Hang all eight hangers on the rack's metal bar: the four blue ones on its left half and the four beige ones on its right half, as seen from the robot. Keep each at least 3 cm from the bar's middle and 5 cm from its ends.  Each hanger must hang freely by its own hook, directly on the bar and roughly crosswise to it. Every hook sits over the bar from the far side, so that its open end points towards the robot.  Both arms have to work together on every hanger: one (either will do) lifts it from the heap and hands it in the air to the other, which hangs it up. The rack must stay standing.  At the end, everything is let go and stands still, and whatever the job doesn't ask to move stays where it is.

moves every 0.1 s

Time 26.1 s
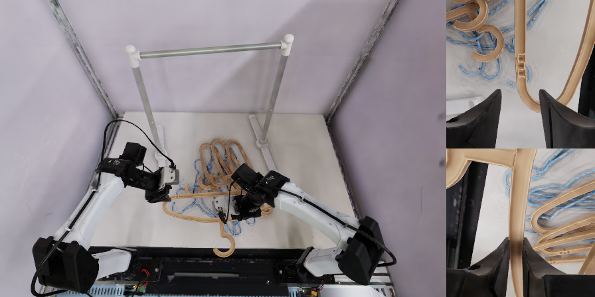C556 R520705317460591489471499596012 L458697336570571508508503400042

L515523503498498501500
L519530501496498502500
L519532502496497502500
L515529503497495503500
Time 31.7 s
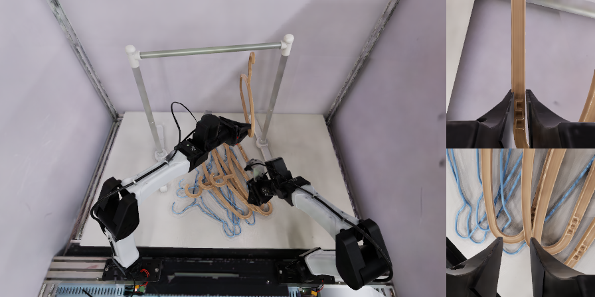C556 R530720341444578528570526567030 L527659385567524570505404527012

R496519536500519503500 L496465515498487493490
R496513536501519504500 L494465512498489496490
R497508532503516503500 L492461511500491498490
R499504528503514502500 L491459510502492499490
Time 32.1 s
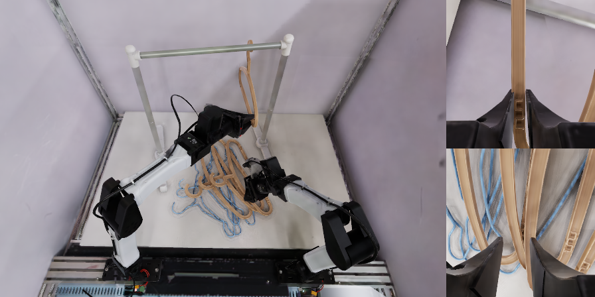C556 R528727346446579530576530557030 L528649386565522573500404529012

R501496523505511502500 L491461509503492499490
R501493521506509502500 L492466510504492499490
R502493518506507501500 L493475510504492499490
R503494516505507501500 L496480509505493500490
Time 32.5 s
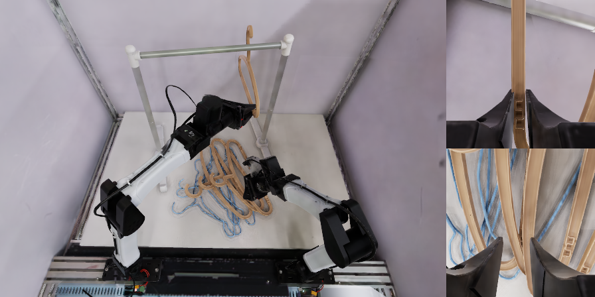C556 R527726348446578532578531555030 L528639387564520574499404527012

R503495516505506500500 L499481508505493499490
R503495515505506500500 L501480508506493499490
R504495515505506500500 L498482507506494499490
R504496514505506500500 L498485507506494499490
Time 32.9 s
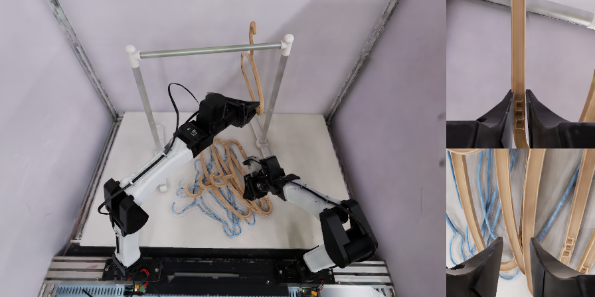C556 R527726348446578532578531555030 L531636387564518575498403525012

R504496514505506500500 L498487507506494500490
R504496514505506500500 L500488507506494500490
R504496514505506500500 L502487506506494500490
R504496514505506500500 L502488505506495499490
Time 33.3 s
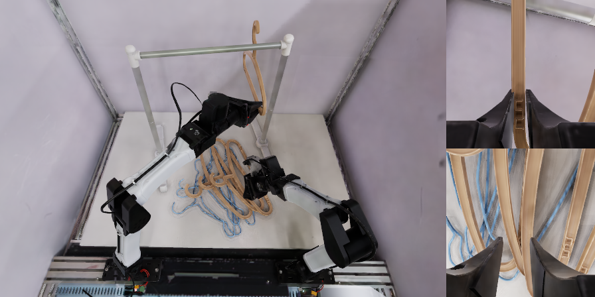C556 R527726349447578533578530554030 L533636386564518575498403524012

R503496513504505501500 L501487505506495499490
R503497509503504501500 L497488506506494499490
R502498505502503501500 L495487507506494499490
R501499502 L493486508506494499490
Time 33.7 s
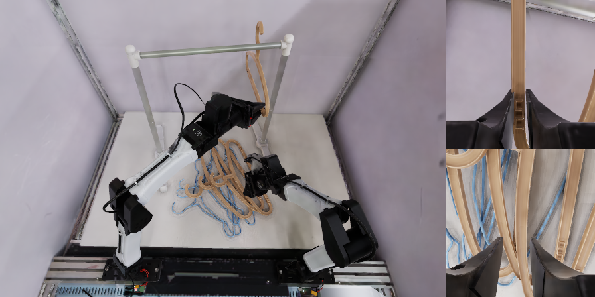C556 R528725352448577537580529553030 L535636386565518574499403524012

L493486508506494499490
L493486508506494498490
L493486508505494498490
R501501499 L492487508505494498490
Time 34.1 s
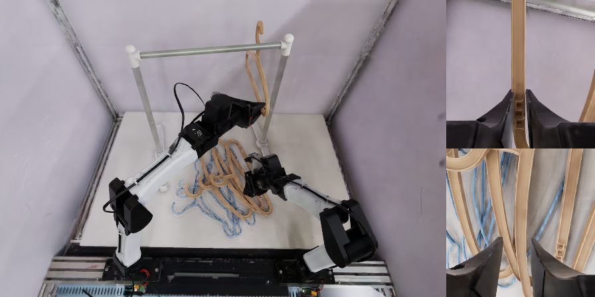C556 R528725352448576538580529552030 L535636386565518574499403524012

R501501498 L493487508505494498490
R502501498 L493487508505494498490
R502501498 L493487508505494498490
R502502497 L493487508505494498490
R502502498 L493487508505494498490
R502502498 L493487507505494498490
R502502497 L495488506505496498490
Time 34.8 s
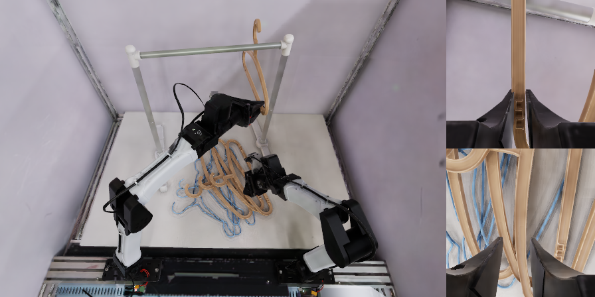C556 R528725353448576539580529552030 L534635387562516577498402522012

R502502497 L496489504504497499490
R502502497 L498491502503499499490
R502502497 L498493501
R502502497 L499496501
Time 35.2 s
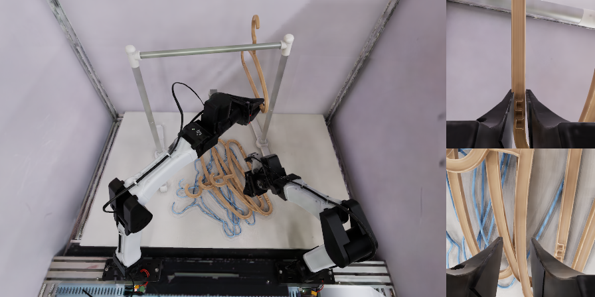C556 R528725352448576539580529552030 L533633388561514578497402520012

R501502497 L499498501
R501501498 L499498501
L499498501
L499498501
L499498501
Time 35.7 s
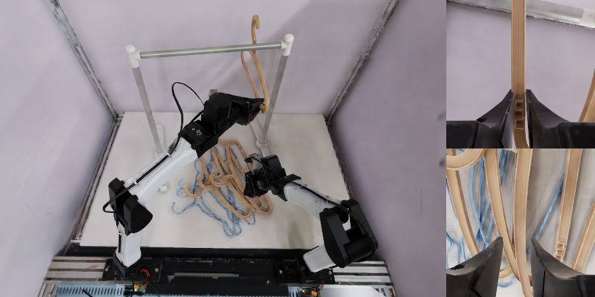C556 R528726352448576538581529552030 L533633388561514578497402520012

L499498501
hold
hold
hold
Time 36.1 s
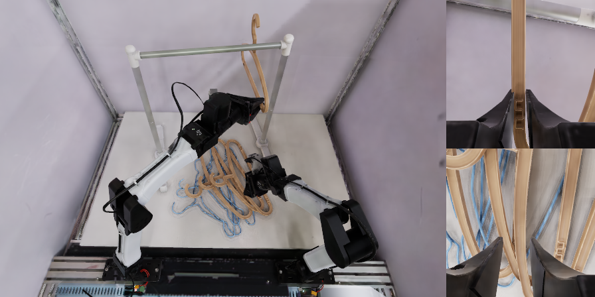C556 R528726352448576538580529552030 L533632388561513578497402519012

hold
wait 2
R499501501500500500507 L499497501503499499490
R499502502500500500507 L499492503506498499490
R497506505500500500505 L499496504508498499490
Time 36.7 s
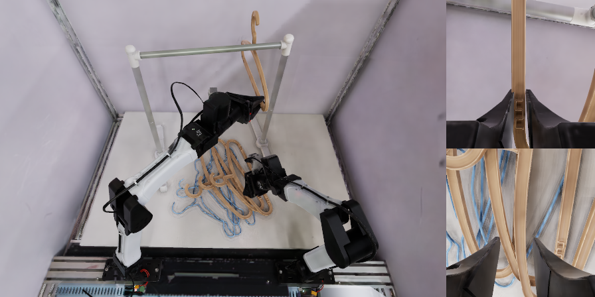C556 R528725352448576539580529552036 L533630388561509579496401515012

R495510507 L500503505508497500490
R492515509 L501514505507497502490
R490520510 L501517503506497502490
R489519509 L502514501506498501490
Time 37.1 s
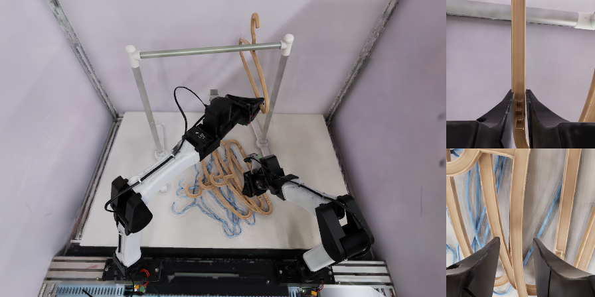C556 R527729354448576539581529551036 L534636391558506581497401510012

R488515509 L503512499506499501490
R489510508 L504507496506500500490
R489507507 L506506495506501500490
R491504505 L507508494505501499490
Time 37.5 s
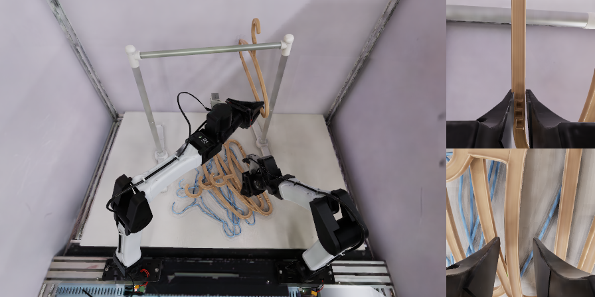C556 R526732356448576539581529551036 L534640391558503582498400505012

R492503504 L508509494505501499490
R493502503 L507512494505501500490
R493503503 L506513494504501500490
R493503502 L505516495503500501490
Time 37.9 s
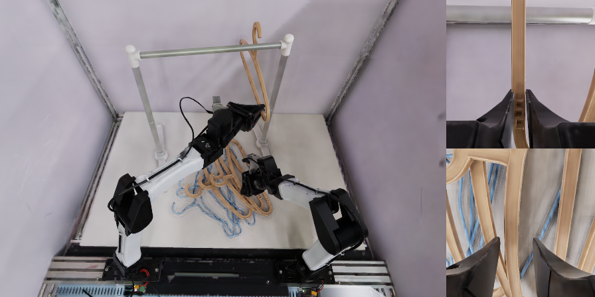C556 R526732356448576539581529551036 L535643391557499582498400501012

R493503502 L504518494503501501490
R493503502 L504514494
R493503502 L503514494
R493503502 L503511493500501501490
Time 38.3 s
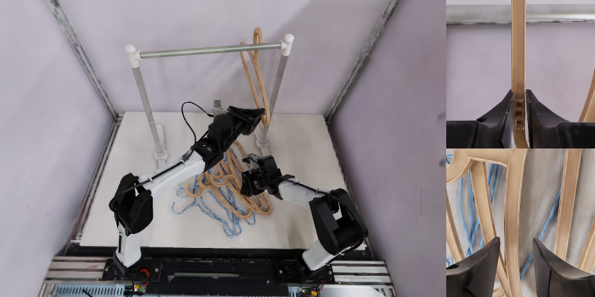C556 R526732356448576540581529551036 L536647391557498582498400499012

R493503502 L503512492
R493503502 L503512492
R494502502 L503511491498501502490
R496499503 L502509491
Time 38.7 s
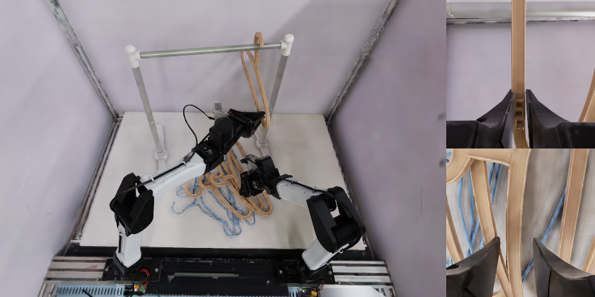C556 R525733356448577538581529551036 L537650390557499582499400499012

R498497503 L502507491
R499498502 L501507491
R499498502 L501503491
R499498502 L500501492
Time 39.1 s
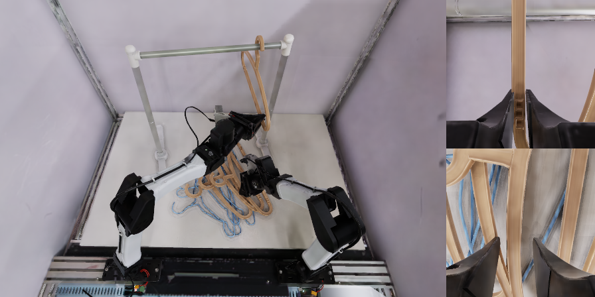C556 R525733356448577538581529551036 L537652389557501582500400500012

R499498502 L500499492
R499498502 L500498493
R499498502 L500499493
L500498493
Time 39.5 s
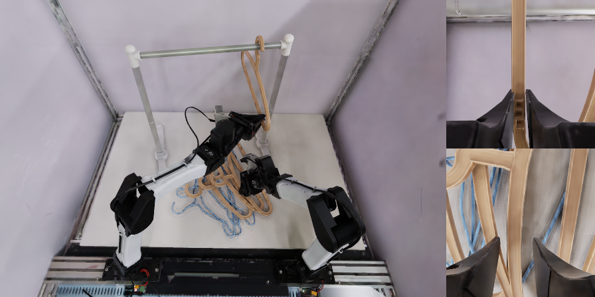C556 R524732356448576539581529551036 L537652389557500582500400500012

L500498493
L500498493
L500498493
L500499493
L499498493
L498497494
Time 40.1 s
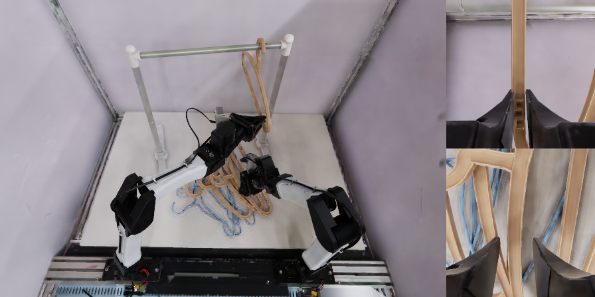C556 R524732357448576539581529551036 L538654389558501582501400501012

L497494496
L497493496
L498493496
L498493496
L497493496
L497493496
L497493496
L497493496
L498493496
L498494496
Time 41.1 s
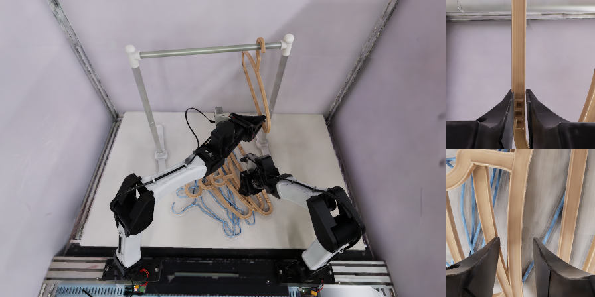C556 R524732357448576539581529551036 L537653388558501582501400500012

L498496497
L499499498
hold
hold
hold
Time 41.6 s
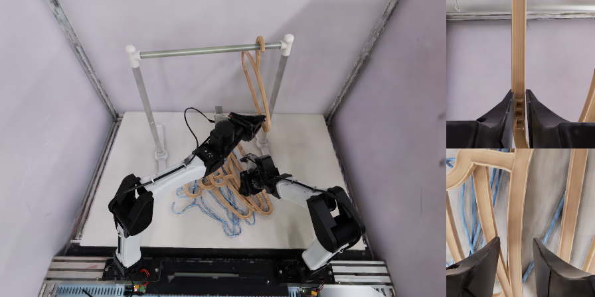C556 R524732357448576539581529551036 L537652388558500582500400500012

R500501499500500499463 L500500498499501500530
R500500500500500499463 L500500499499501500530
R500500500500500500477 L500500499499501500527
R500500500500500500489
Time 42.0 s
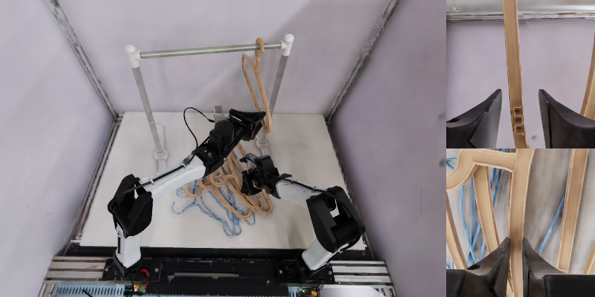C556 R524732357449576539581528551012 L537651388558500582500400500041

R501500499499500500489 L501503500
R501500499499500500489 L501504500
L501504500
L501504500
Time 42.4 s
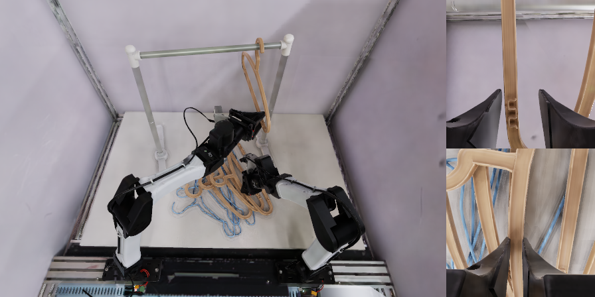C556 R524732357449576539581528551012 L537651388558500582500400500041

L500504499
R501498499 L495504492
R501496499 L490504485
R500488499 L481505475500502503500
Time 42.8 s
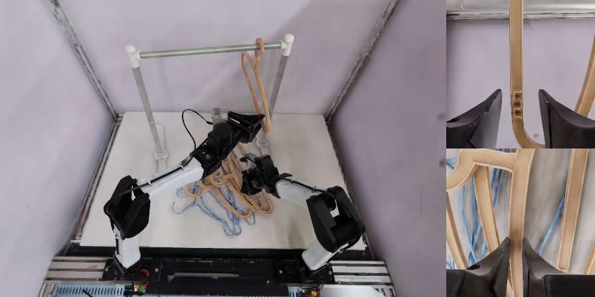C556 R524732357449577539581528551012 L535653385558502581502400501041

R500481498 L476501469503504503500
R500481498 L481498476504503502500
R501472497501499501490 L479500479507507506500
R501463495502497501490 L477506482510510510500
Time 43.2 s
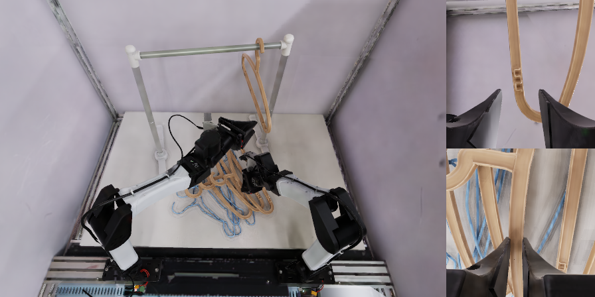C556 R524729356450578537581529551012 L527652376561501579504400497041

R500461489504492500490 L472518481511514516500
R499463483504487500490 L469518483513516518500
R499474473505480498490 L471516482515518519500
R499483465504474497490 L473519479516520520500
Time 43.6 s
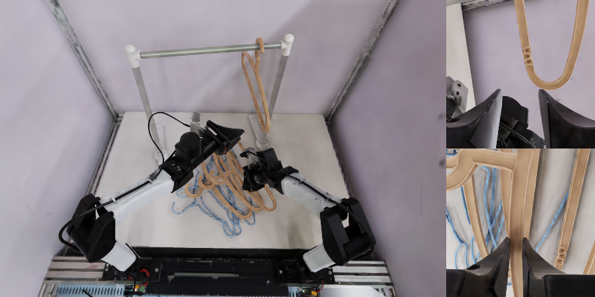C556 R524719353447577535577526558012 L516655371569502572519403485041

R498487462505470496490 L475524477516521521500
R497487462506468496490 L476527477515522522500
R498487463506467496490 L476529477514522522500
R498486464506466497490 L476533476513522523500
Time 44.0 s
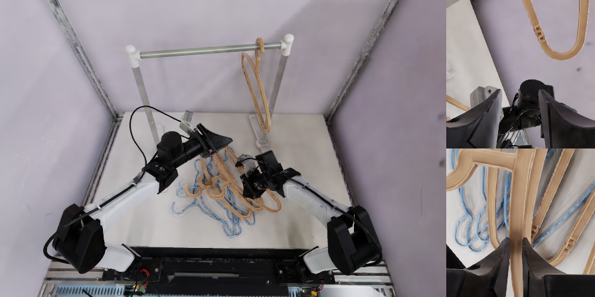C556 R524717344443579523560521577012 L506658366580504560531412465041

R499484466506466497490 L475536475512522523500
R499482466507466498490 L475538474511522523500
R500483465506466498490 L474539474511522523500
R500484464506466498490 L474540474511522523500
